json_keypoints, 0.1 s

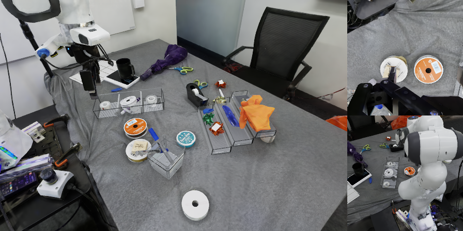R 336 -134 250, -9 -4 -100, 42 90 -7, 88. Camera 251 -713 606, 41 61 -68, 81 -59 -4
{"arm": {"points": [346.2, -128.7, 369.6, 313.0, -182.7, 254.2, 358.8, -84.8, 246.1]}}

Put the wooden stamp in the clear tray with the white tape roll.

{"arm": {"points": [357.7, -162.1, 343.1, 320.9, -212.0, 226.9, 377.7, -120.0, 220.0]}}
